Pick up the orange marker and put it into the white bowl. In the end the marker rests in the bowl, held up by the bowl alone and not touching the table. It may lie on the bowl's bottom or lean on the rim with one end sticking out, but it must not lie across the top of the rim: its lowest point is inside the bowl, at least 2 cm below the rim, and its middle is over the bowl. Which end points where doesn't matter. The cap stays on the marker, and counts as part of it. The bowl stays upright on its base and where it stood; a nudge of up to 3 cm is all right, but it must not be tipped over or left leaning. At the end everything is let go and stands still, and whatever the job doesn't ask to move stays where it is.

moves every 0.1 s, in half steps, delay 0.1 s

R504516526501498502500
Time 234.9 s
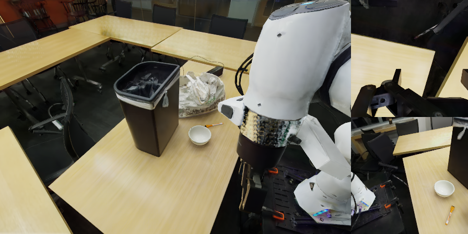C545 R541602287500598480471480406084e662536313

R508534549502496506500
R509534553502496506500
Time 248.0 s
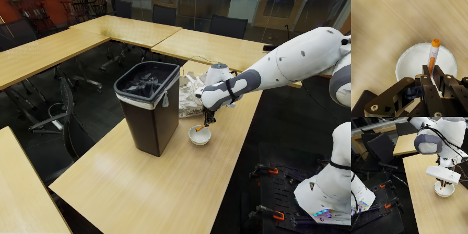C545 R545679411498600499522500402009e608549333

R487502490502498487491
R490500495503498492491
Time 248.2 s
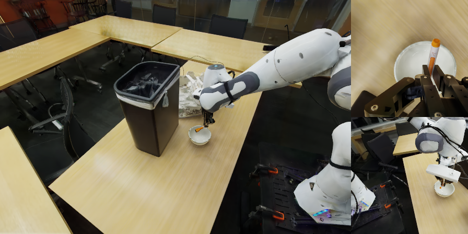C545 R544679410501600500522500403009e607550332

R494500500502498493491
hold
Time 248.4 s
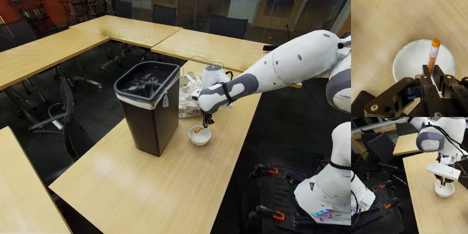C545 R544679410502600500522500403009e606550332

hold
hold
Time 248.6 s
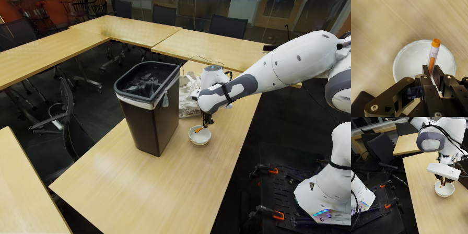C545 R544679410502600500522500403009e606550332

hold
hold
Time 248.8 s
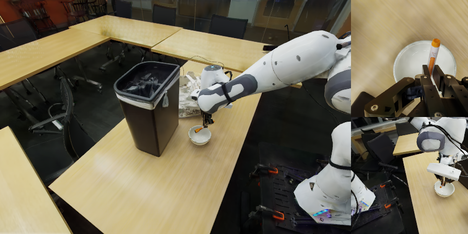C545 R544679410503600500523500403009e606550332

hold
hold
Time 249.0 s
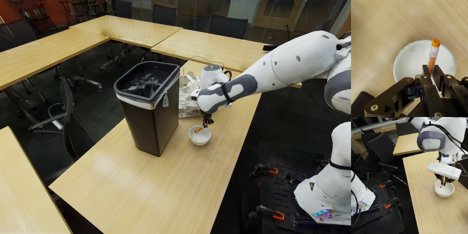C545 R544679410504600501523500403009e605551331

hold
hold
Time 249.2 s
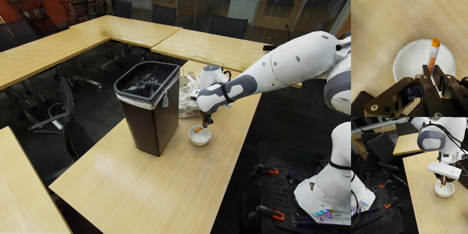C545 R543679410504600501523500403009e605551331

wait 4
R500520497
R502542499
R500542497
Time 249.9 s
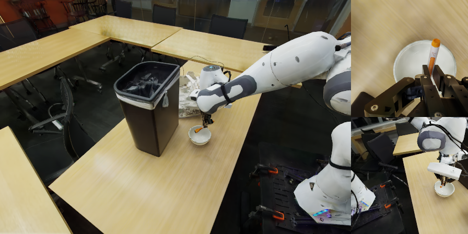C545 R544680410505600501523500403009e604551331

R497552497
R493552501
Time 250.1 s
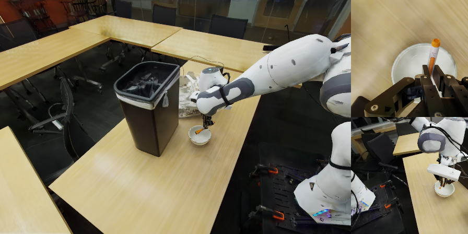C545 R545683409507600501523499403009e603552331

R491550502501500507491
R493546504501500507491
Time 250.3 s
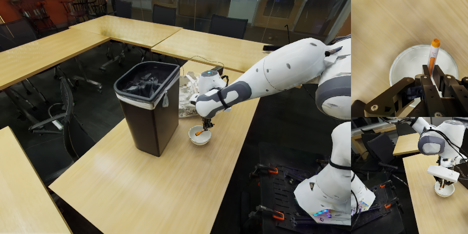C545 R545686409507600501522499403009e601554332

R491540505499498508491
R493528504499498508491
